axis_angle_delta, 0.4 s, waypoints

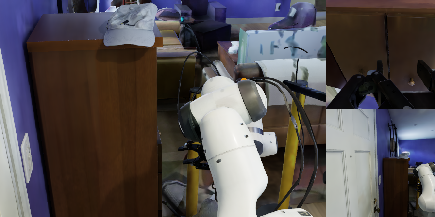R 651 212 -78, 14 94 -32, 2 32 95, 56. Camera -639 126 749, 89 11 -44, 12 -99 0

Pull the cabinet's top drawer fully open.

position: 8.7 3.5 1.6; rotation: 0.55 -0.16 -0.82 32.6; gripper: 5.0
